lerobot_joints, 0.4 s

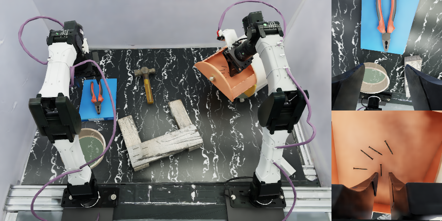R joints 5 124 132 -81 -18 -37, 445 -231 199, 25 33 -91, 72 -69 -4, 21. L joints 4 114 116 -77 -3 -8, 399 336 187, 27 7 -96, 24 -97 -1, 72. Camera -172 33 944, 50 0 -86, 1 -100 0
{"right_j1.pos": 5.3, "right_j2.pos": 124.2, "right_j3.pos": 131.8, "right_j4.pos": -81.0, "right_j5.pos": -18.2, "right_j6.pos": -37.1, "right_grip.pos": 23, "left_j1.pos": 3.7, "left_j2.pos": 114.1, "left_j3.pos": 116.0, "left_j4.pos": -76.6, "left_j5.pos": -3.2, "left_j6.pos": -8.0, "left_grip.pos": 78}

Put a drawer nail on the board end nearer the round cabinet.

{"right_j1.pos": 6.1, "right_j2.pos": 122.7, "right_j3.pos": 131.0, "right_j4.pos": -80.6, "right_j5.pos": -16.5, "right_j6.pos": -36.4, "right_grip.pos": 24, "left_j1.pos": 3.7, "left_j2.pos": 114.1, "left_j3.pos": 116.0, "left_j4.pos": -76.6, "left_j5.pos": -3.2, "left_j6.pos": -8.0, "left_grip.pos": 78}
